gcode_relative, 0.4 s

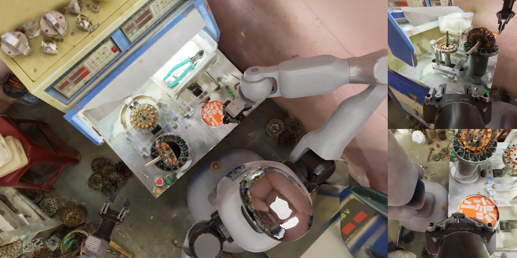R 274 -86 175, -6 35 -94, 99 14 -1, 4. L 275 383 146, 50 -70 -51, -81 -59 1, 46. Camera 189 106 1344, 11 -7 -99, -57 -82 -1

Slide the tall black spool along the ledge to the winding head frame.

T1 G91 G1 X-5.9 Y27.9 Z88.2 A0.0 B0.0 C0.0 S0.0
T2 G91 G1 X-5.0 Y-71.3 Z-40.2 A-4.2 B-3.6 C-20.4 S44.0
